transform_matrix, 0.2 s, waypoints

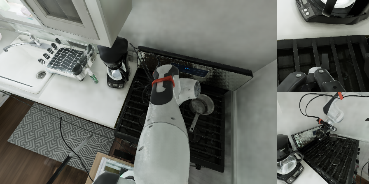R 602 71 226, 28 66 -70, 96 -19 20, 46. Camera 248 16 902, 38 12 -92, 29 -96 -1
matrix: -0.001 0.960 0.280 0.602 0.726 -0.192 0.660 0.071 0.688 0.204 -0.697 0.226; gripper: 0.046

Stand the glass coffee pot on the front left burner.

matrix: 0.079 0.944 0.320 0.606 0.627 -0.297 0.721 0.106 0.775 0.143 -0.615 0.234; gripper: 0.045
